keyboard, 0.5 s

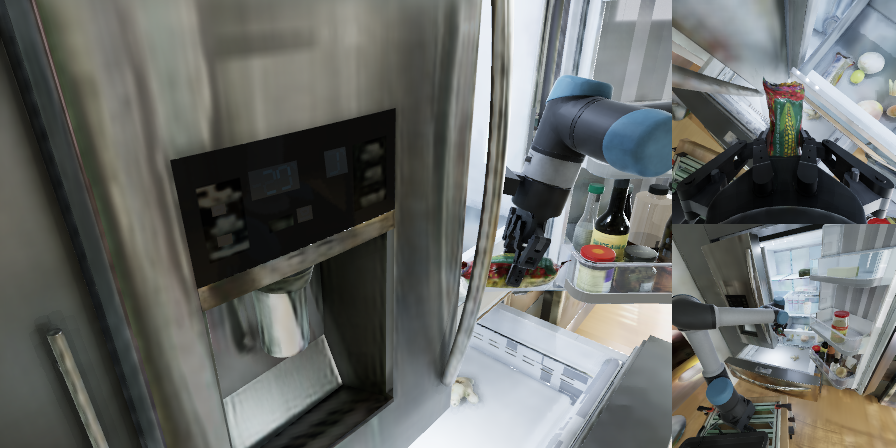R 267 399 645, -24 97 -4, 9 7 99, 42. Camera 617, -2 43 90, 100 5 0

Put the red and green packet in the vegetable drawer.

> a38 r13 w55 k2 e8 j1 x40
